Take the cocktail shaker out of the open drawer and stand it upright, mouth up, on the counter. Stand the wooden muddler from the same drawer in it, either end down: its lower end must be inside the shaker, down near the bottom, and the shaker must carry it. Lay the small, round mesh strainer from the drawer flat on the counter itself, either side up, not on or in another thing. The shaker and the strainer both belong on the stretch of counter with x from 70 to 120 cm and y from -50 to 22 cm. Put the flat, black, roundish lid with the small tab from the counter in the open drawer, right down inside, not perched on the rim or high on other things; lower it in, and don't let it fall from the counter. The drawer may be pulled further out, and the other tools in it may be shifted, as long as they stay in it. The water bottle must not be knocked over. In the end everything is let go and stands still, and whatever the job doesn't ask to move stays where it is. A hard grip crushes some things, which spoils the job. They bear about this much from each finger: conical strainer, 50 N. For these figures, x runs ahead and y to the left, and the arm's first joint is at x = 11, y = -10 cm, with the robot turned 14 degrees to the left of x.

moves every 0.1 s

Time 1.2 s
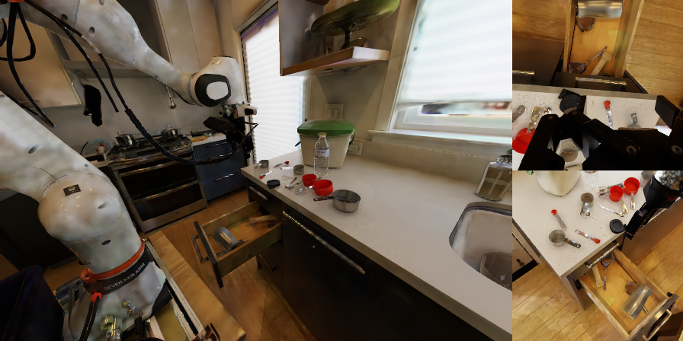C523 R477556416501598518434487574088e396459322

R509507501499504500493
R517513501497508501493
R529522503496513501494
R540527504494517501500
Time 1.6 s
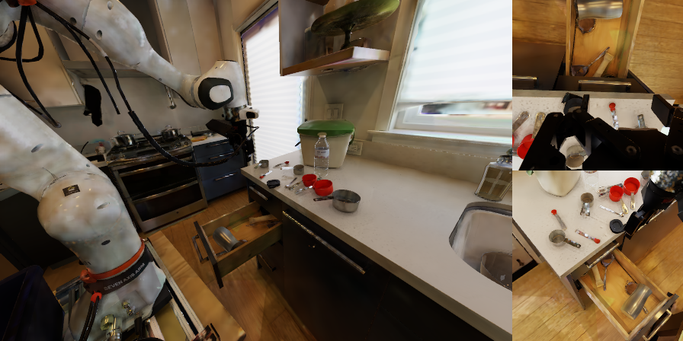C523 R480560415501599516440488579081e398458324

R540524505494515501500
R543525507494516501500
R545526509494517501500
R541522508495515500500
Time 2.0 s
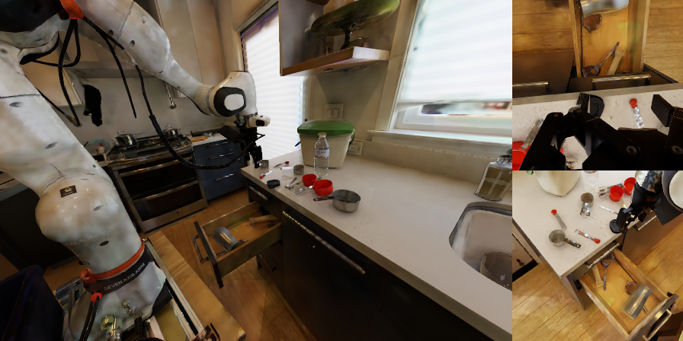C523 R488567416501599511451491587081e405459332

R542523508494516500500
R541522508494515500500
R539520508495515500500
R531514507496511500500
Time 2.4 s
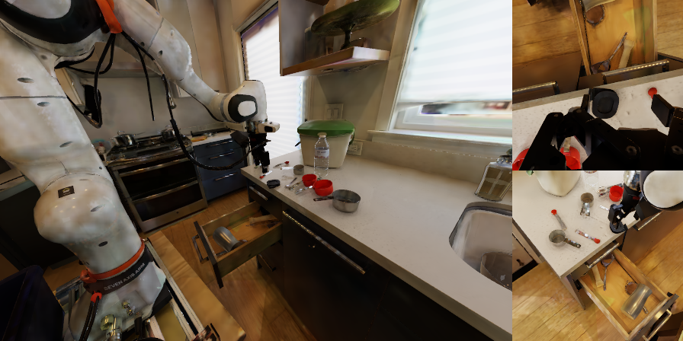C523 R498574417500600505466495594081e415461341

R528512506497509500500
R526510504497508500500
R524508503497508500500
R522508502497508500500
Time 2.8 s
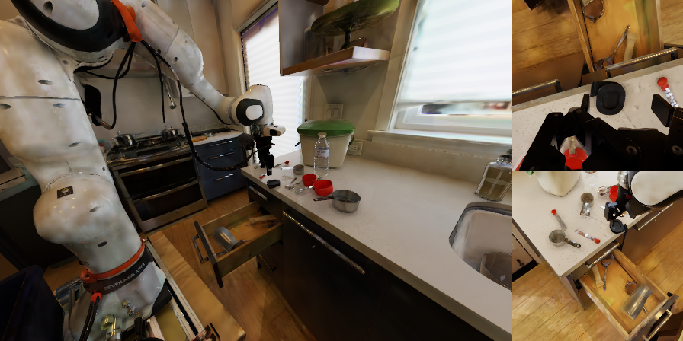C523 R503578418500600503473497596081e420463345

R520506502497507500500
R518505502497506500500
R517504501497505500500
R516504500497505500500
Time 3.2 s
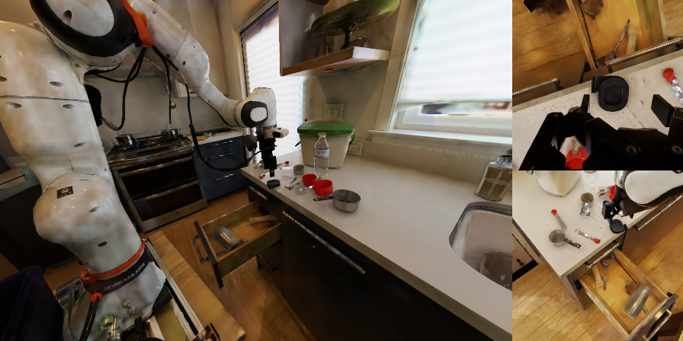C523 R506580419500600502478498597081e423464348

R515504500497505500500
R512502499497504500500
R510500499497502500500
R508498499
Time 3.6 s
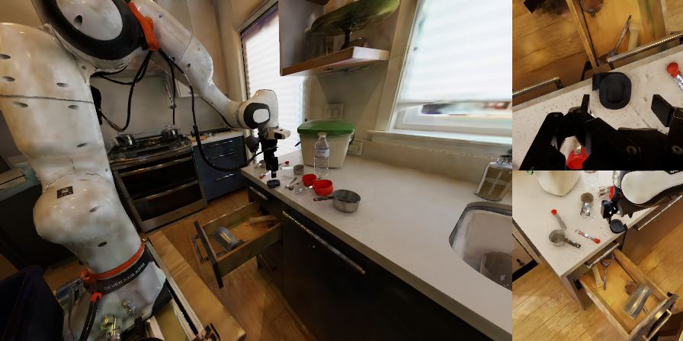C523 R508582419500600501480499598081e424465349

R507497499
R506497498
R505497498
R504498498
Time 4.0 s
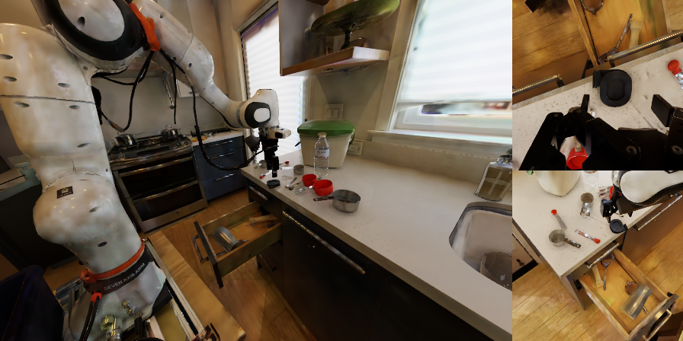C523 R509581419500600500480500598081e425466349

R503499498
hold
hold
hold
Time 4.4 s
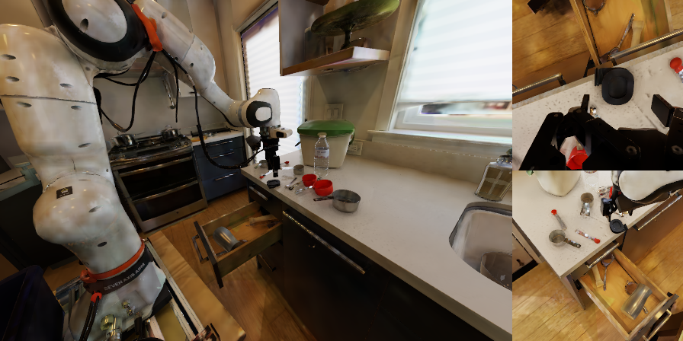C523 R510581419500600499481501598081e425466350

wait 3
R499506500501498500500
R499513500501495500500
R500521500501494500500
R500526501501493500500
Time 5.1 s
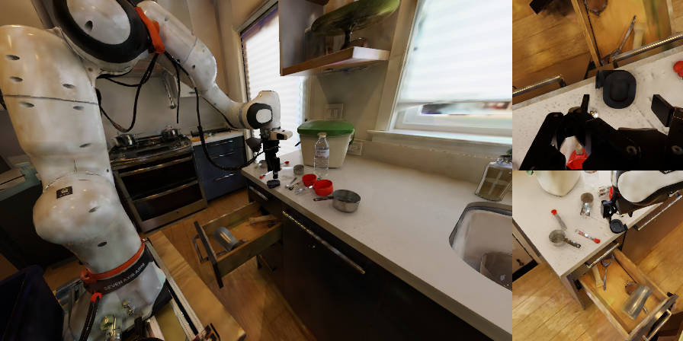C523 R510583419499600498479501598081e426466351

R501527502502494499500
R502521502502495499500
R501517502503496498500
R501514502503497498500
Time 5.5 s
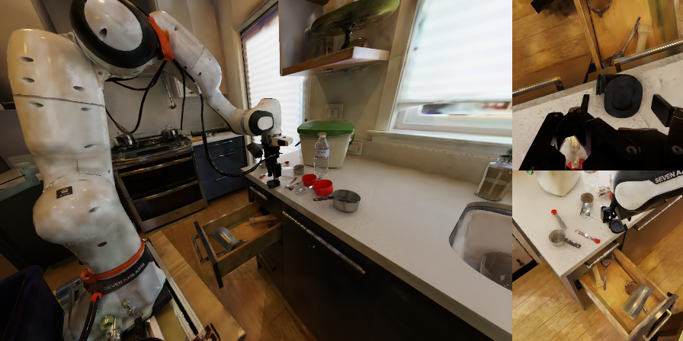C523 R510590419498600497476503597081e429468353

R501512502503497498500
R500513502503497498500
R500513502503497498500
R499513502503497498500
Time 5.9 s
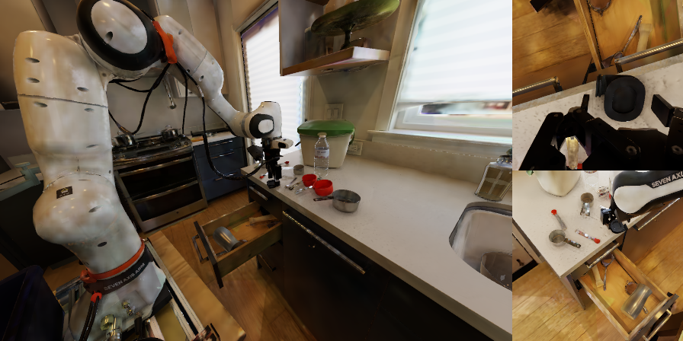C523 R510593419498600497476503597081e430469354

R499512501503498498500
R499509501503498498500
R499506501503498498500
R499504502503498498500
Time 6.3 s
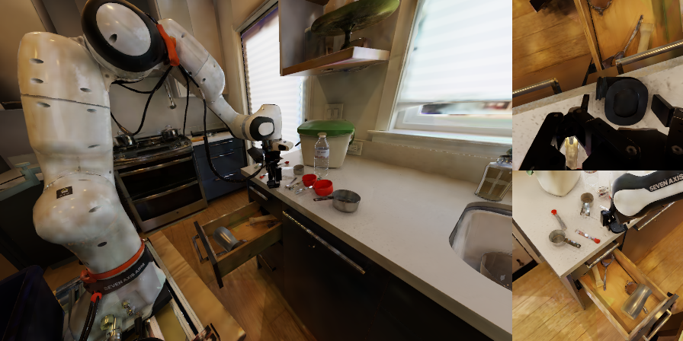C523 R510595419498600497476503597081e431470355

R499503502503498498500
R498502501503498499500
R497501500
R497499500
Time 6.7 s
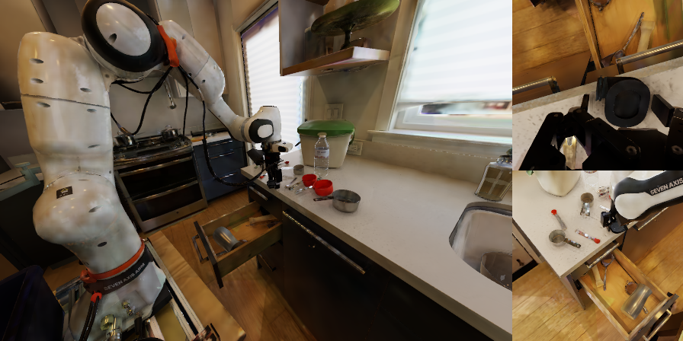C523 R511596419500600498474502597081e431470355

R497497501
R497496501
R498496501
R498497500
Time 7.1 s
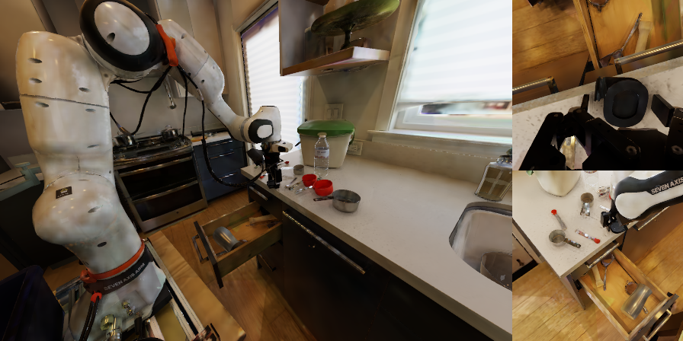C523 R510596419500600500474500597081e431470354

R499498499
R499500499
hold
hold
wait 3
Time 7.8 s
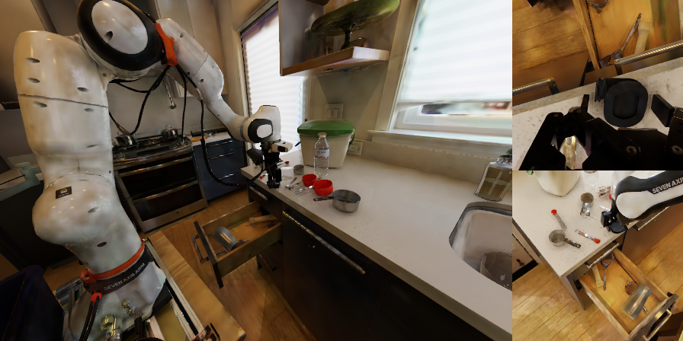C523 R510595419500600500474500597081e430469354

R500500500500500500460
R500500500500500500460
R500500500500500500460
R500500500500500500460
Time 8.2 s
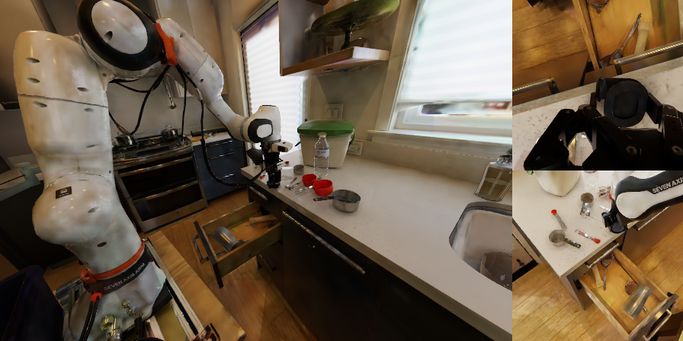C523 R510595419500600500474500597064e430469354

R500500500500500500460
R500500500500500500460
R497486499500500500460
R494473498
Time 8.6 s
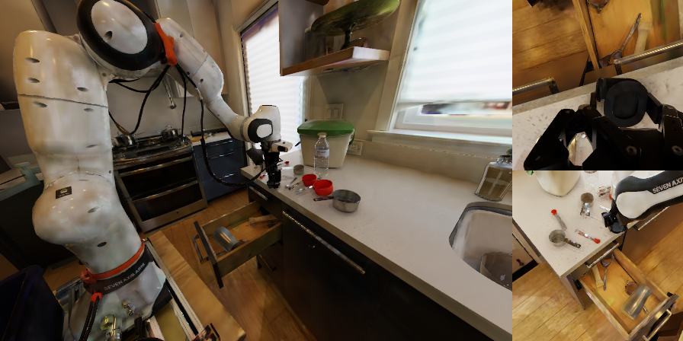C523 R510595419500600500474500597064e429469353

R479463499500507500490
R463458500500514500490
R451469502500521500490
R443482504499525500490
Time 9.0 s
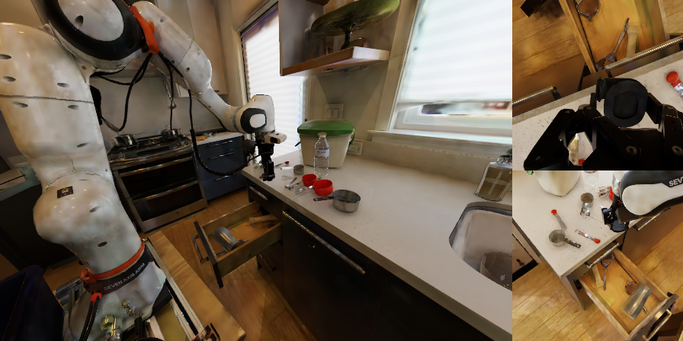C523 R505586420500600502483498599064e424465349

R455493501499520500490
R457500501499520500490
R459502501499522499490
R469501501499518498490
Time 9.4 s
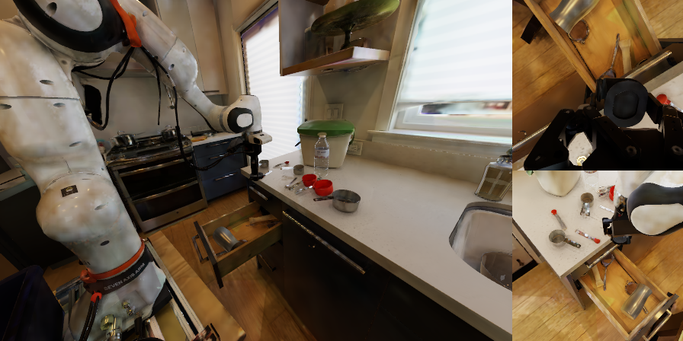C523 R489585422498600501506499600064e417462345

R466501504500520497490
R464500506500522497490
R472500504500518496490
R470504505500519496490
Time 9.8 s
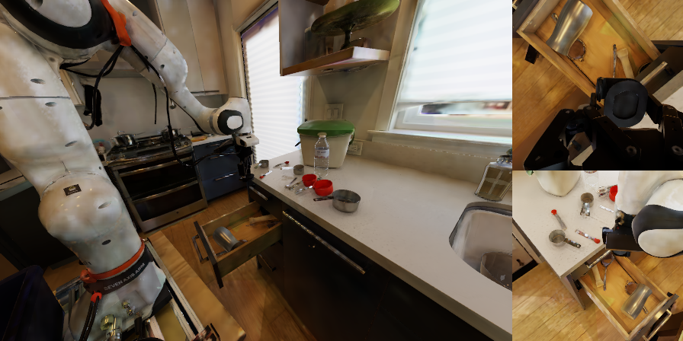C523 R478586423498600501524499597064e413461343

R468507505500522496490
R468516505501525496490
R468523505501527496490
R476533503501526496490
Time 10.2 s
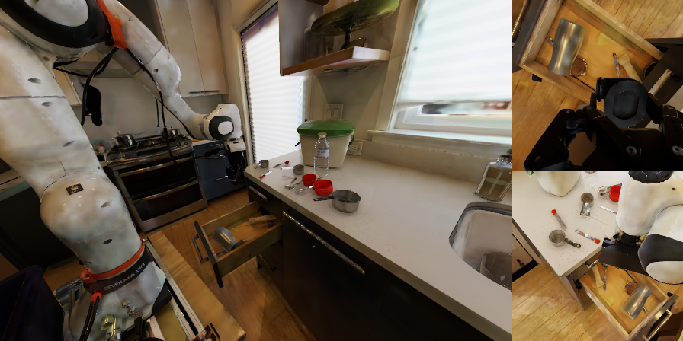C523 R468591425499600502546499589064e411461343

R484540501501526497490
R493537501500521497490
R500541502500518498490
R505545503500517498490
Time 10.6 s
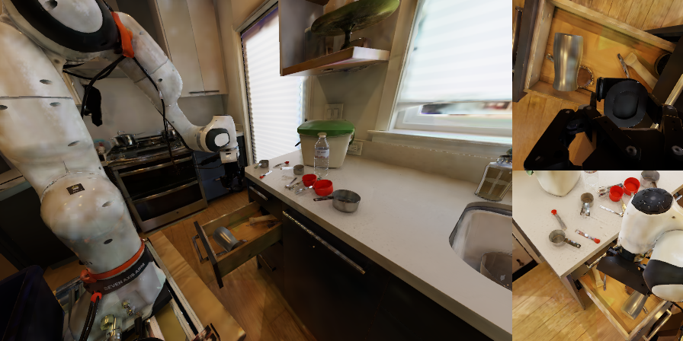C523 R464601423500600502563498577064e413462346

R507550504501517498490
R507540504500513498490
R509542503500513498490
R510543503500514498490
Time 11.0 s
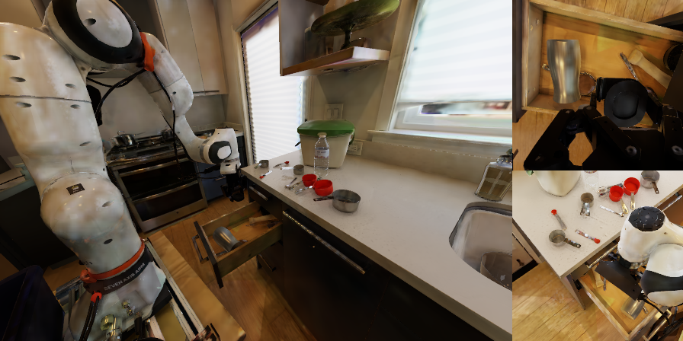C523 R465613422501600503573498568064e419465353

R511548503500515497490
R509539504500511497490
R509542504500512498490
R509544506500513498490
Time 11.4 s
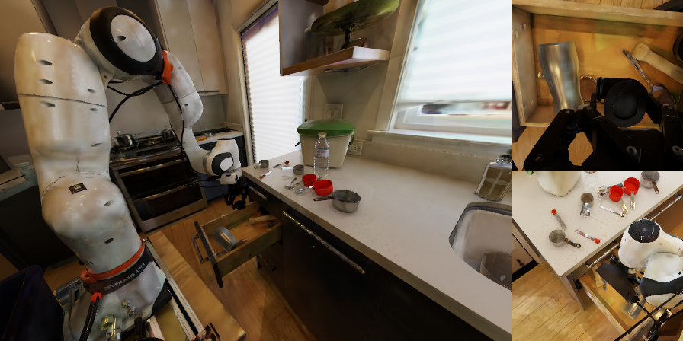C523 R465624421501600503581497558064e424470361

R511549506500515498490
R511540508500512498490
R511544508500511498490
R511546509500511498490
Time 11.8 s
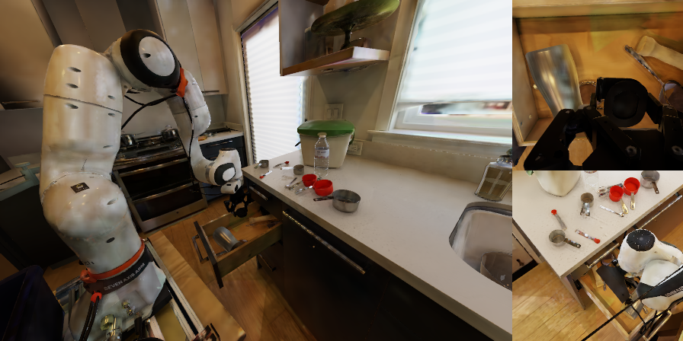C523 R466635420502600502587497548064e429476368

R511551508501512497490
R510542508500509498490
R509546508500507498490
R509548509500505498490
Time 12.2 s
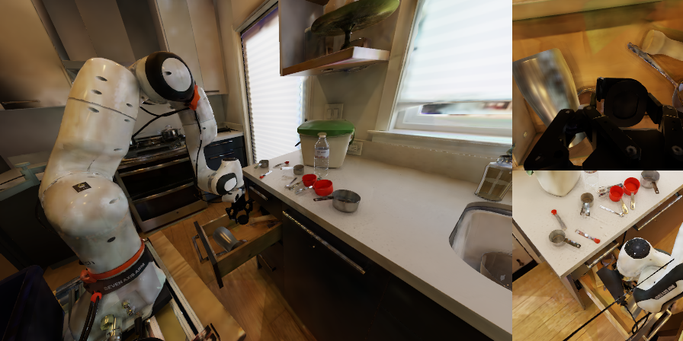C523 R467647419502600502591497542064e434484376

R509550510500504497490
R508543509500503497490
R508541509500502498490
R508536509
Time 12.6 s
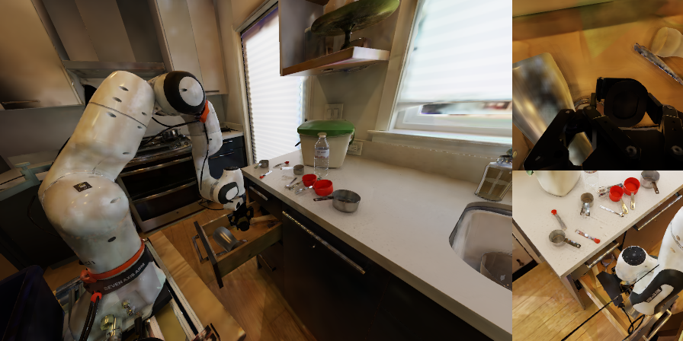C523 R467657420502600502592497540064e437493382

R509532509
R508529508
R507525508
R506522507
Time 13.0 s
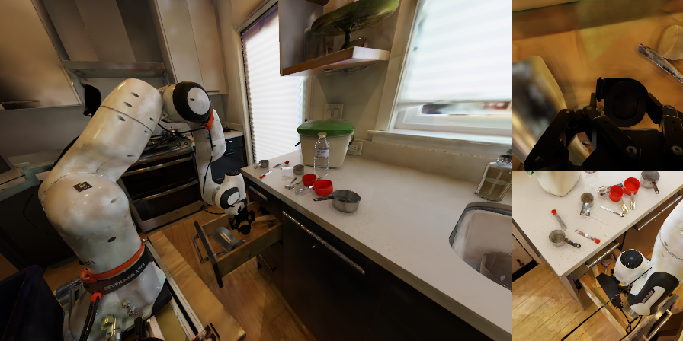C523 R468664420502600502592497539064e439498385

R506520507
R506518507
R506518507
R505518507
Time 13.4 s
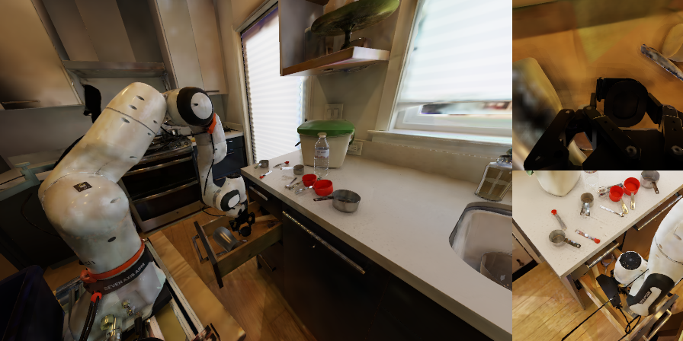C523 R468667420502600502592497539064e440501386

R505515507
R505512507
R505509507
R504508507
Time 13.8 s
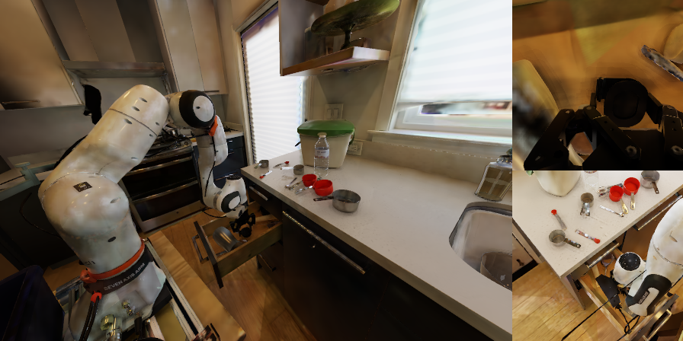C523 R468669421503600502592497539064e440503387

R503507505
R502505503
R502503501
R502501500
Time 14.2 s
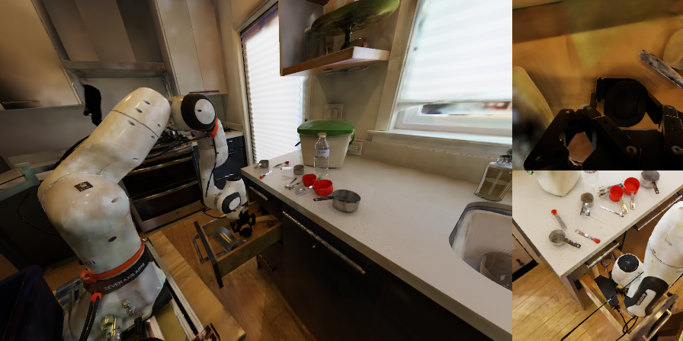C523 R469671422503600503592496539064e440505388

R502499499
R501498499
R500498499
R499498499
R499498499
R499498499
R499498499
R499498499
R499498499
R499498499
R499498499
R499498499
R499498499
R499498499
R499498499
R499498499
R499498499
R499499499
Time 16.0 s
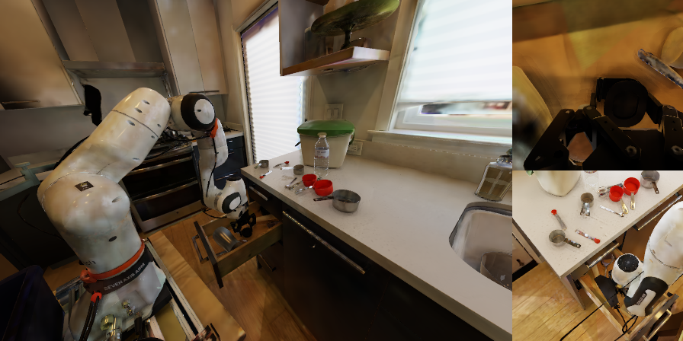C523 R469671422504600502592495539064e440505389

R499499499500500500514
R499499499500500500513
R500499500500500500513
R500499500500500500506
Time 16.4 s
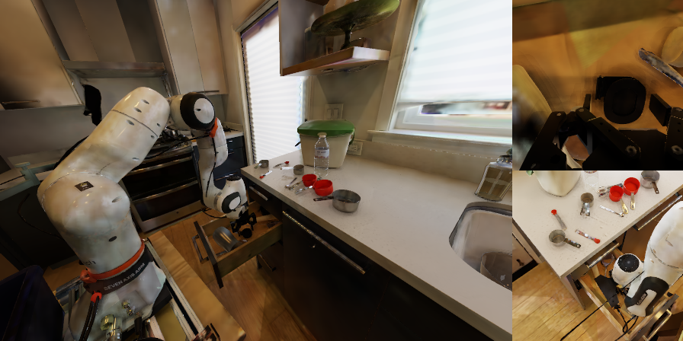C523 R469670422504600502592495539077e440504388

R500488500
R499476500
R498457499500498502500
R495441497499497504500
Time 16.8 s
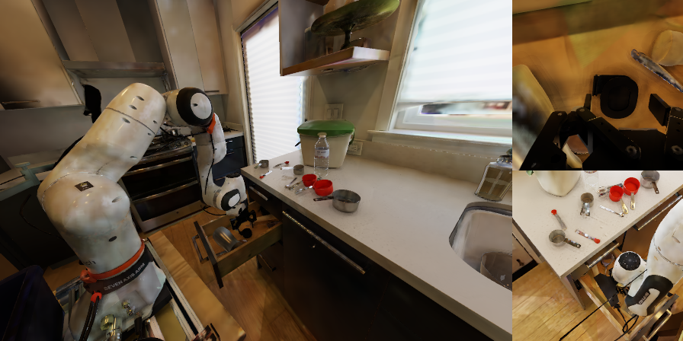C523 R469664423505600504592494539076e439499385

R491431489498494507500
R488426483498491510500
R484440469499488514500
R483457457499485516500
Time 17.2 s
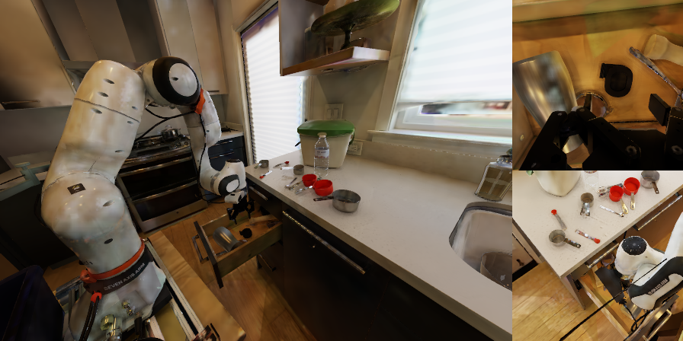C523 R467648421498600503590501544076e437485375

R487476461499488513500
R487492461499488513500
R485502466499488513500
R484506470500488514500
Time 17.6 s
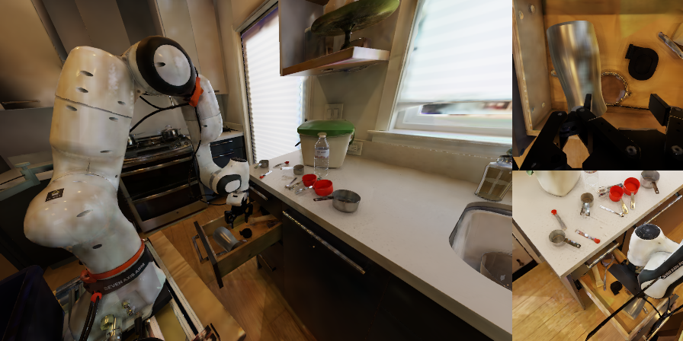C523 R464643408486599500583512554076e440479363

R489504480500492510500
R492504485501493509500
R493504488501493508500
R492505489501494509500
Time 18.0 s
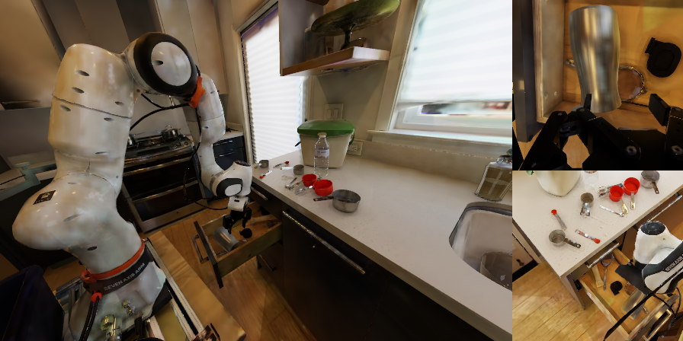C523 R461644400478598498578518560076e443479359

R494505490501495508500
R495505493501495507500
R496505495501496507500
R495506496501496507500
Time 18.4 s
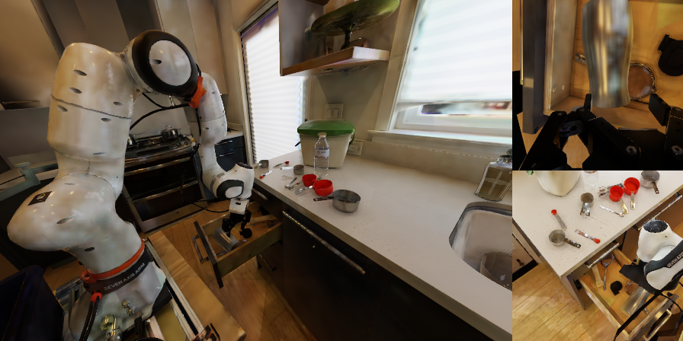C523 R460644396474597497574522563076e445479357

R496506496501496507500
R496506496501496506500
R497505499501497505500
R498504502501498505500
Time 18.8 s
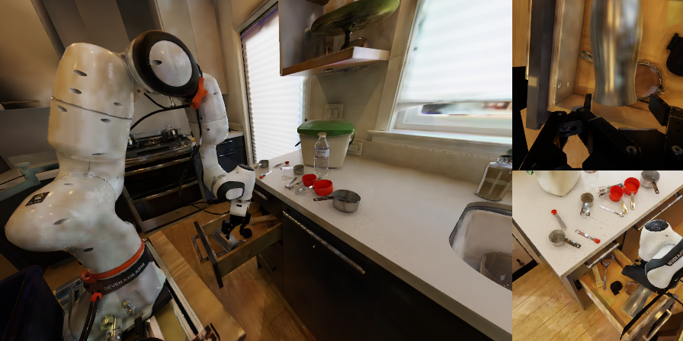C523 R459645394472596495572524565076e446479356

R499504504501499504500
R500503505502499504500
R500503505502499503500
R500503505502499503500
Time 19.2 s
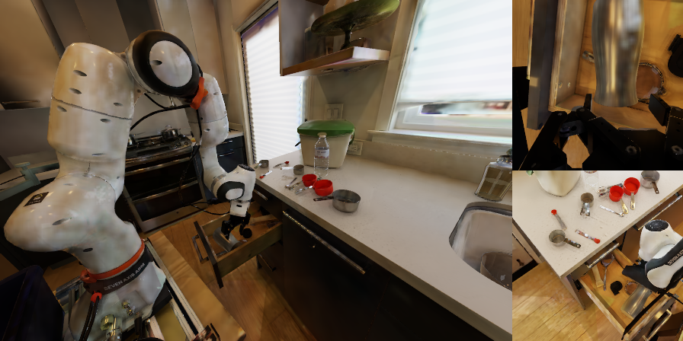C523 R459645393471596496571525566076e446479355

R501503505501500503500
R502503505
R502503505
R502502504
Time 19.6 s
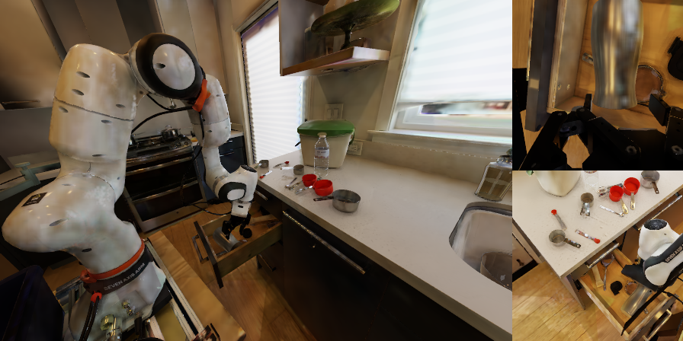C523 R459646394468595496570526566076e448480355

R501501502
hold
hold
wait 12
R497508499500499500510
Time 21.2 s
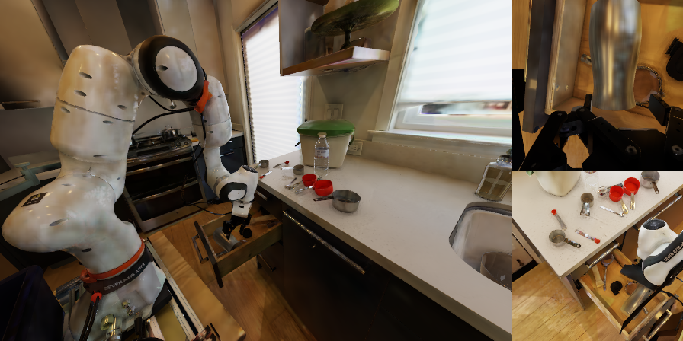C523 R459646395468595496570526566076e448481355

R495517498500498500510
R492528498500498500508
R490536498
R492539500
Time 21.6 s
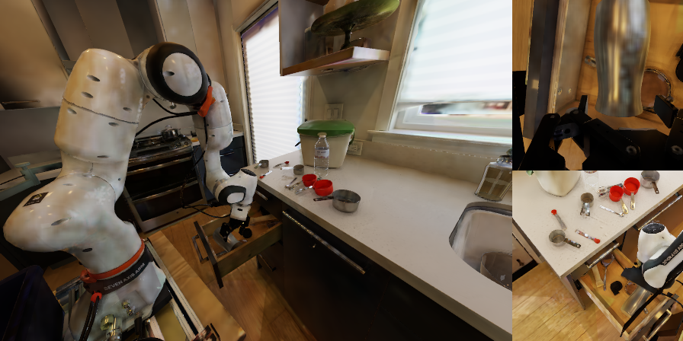C523 R456649394466594495570528566086e450483357

R497533502
R500530503501498498500
R502527503501498497500
R503525503501498497500
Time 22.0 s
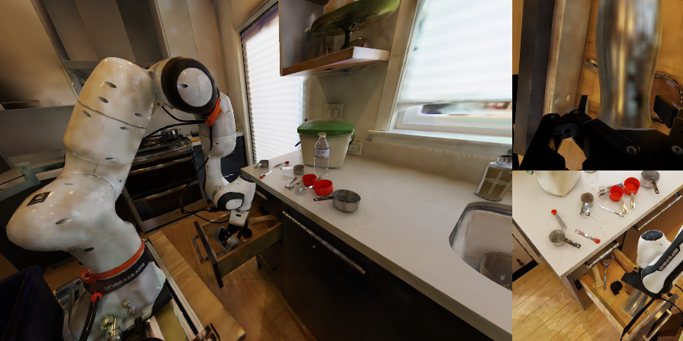C523 R453656393466594495569529566086e453488360

R503523503501498497500
R503522503501498497500
R503521503501499497500
R503521502501499497500
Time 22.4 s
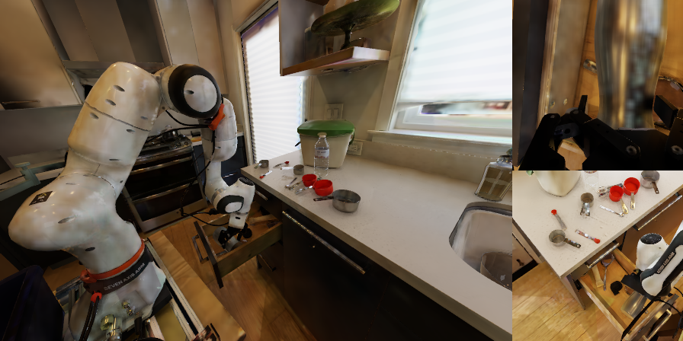C523 R452659393466594495569529566086e455491362

R503521502501499497500
R503518502501499497500
R504515503501499497500
R505513503501499497500
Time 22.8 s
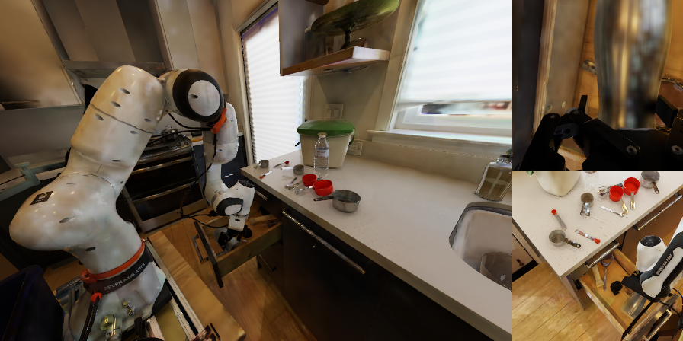C523 R452662393466594495569529566086e456493363

R505511503501499497500
R505510502501499497500
R505510502501499497500
R504509501
